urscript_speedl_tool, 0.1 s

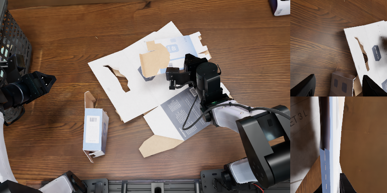R 96 755 404, -23 36 90, -9 -93 35, 7. L -349 665 286, 31 74 60, 86 -49 16, 51. Camera 870, -7 94 33, 100 7 0

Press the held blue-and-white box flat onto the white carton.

speedl(in_tool([0.055, 0.008, 0.043, -0.02, 0.26, -0.07]), a=5) # right
rq_move(255) # right
speedl(in_tool([0.000, 0.000, 0.000, 0.00, 0.00, 0.00]), a=5) # left
rq_move(129) # left
